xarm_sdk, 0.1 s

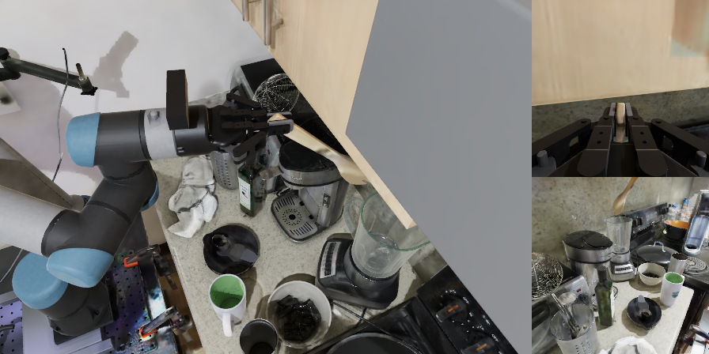R 506 -112 580, 96 -27 -2, -27 -96 -1, 9. Camera 325 -474 997, 24 54 -81, 92 -40 0
arm.set_servo_cartesian([506.0, -112.2, 580.2, -153.5, -88.8, -41.9])
arm.set_gripper_position(88)

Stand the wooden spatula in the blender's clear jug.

arm.set_servo_cartesian([530.0, -179.1, 566.5, -164.8, -89.3, -33.3])
arm.set_gripper_position(4)
